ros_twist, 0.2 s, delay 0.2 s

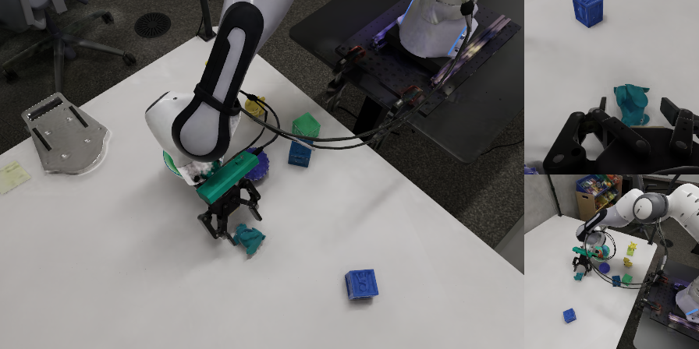R 673 33 51, 2 73 -68, 99 5 9, 80. Camera 805 234 826, -30 -33 -90, -73 69 -1

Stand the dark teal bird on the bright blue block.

twist: {linear: {x: -0.002, y: 0.011, z: -0.013}, angular: {x: 0.00, y: -0.02, z: -0.01}}
gripper: {position: 0.077}
